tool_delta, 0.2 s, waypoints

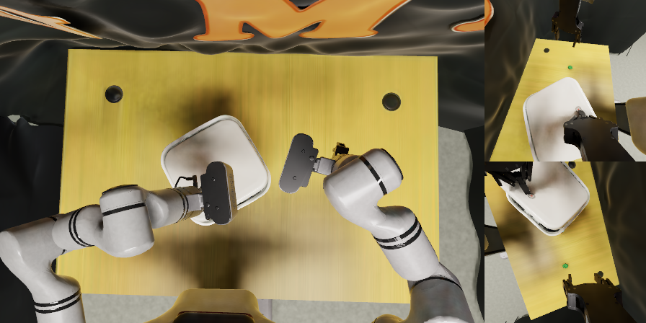R 193 762 32, 12 99 9, 28 -12 95, 64. L -50 771 -31, 33 94 4, 12 0 -99, 0. Camera 1134, 0 100 5, 100 0 0

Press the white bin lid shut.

R500500500500500500501 L503505515498497503500
